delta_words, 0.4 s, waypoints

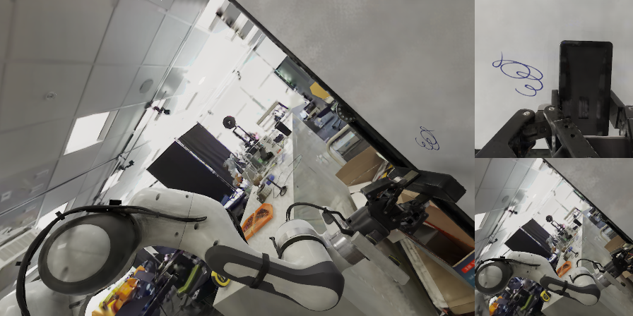R 172 352 420, 98 0 -19, 0 100 0, 49. Camera 383, -9 7 99, 66 75 0

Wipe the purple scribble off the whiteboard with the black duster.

R right 13 near 7 tipaway 0 close 40
